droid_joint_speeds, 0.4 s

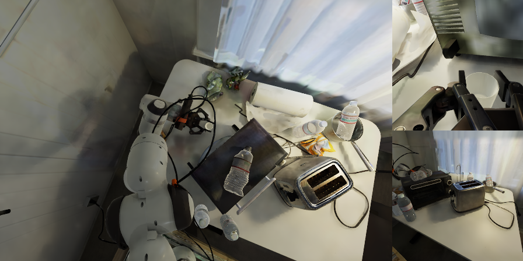R joints 35 62 0 -72 -60 85 -23, 626 149 67, 15 -94 -31, -96 -7 -27, 40. Camera 415 122 898, 19 10 -98, 43 -90 -1

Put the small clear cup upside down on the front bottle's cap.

[0.18, -0.24, -0.01, -0.41, -0.03, -0.01, 0.59, 0.55]
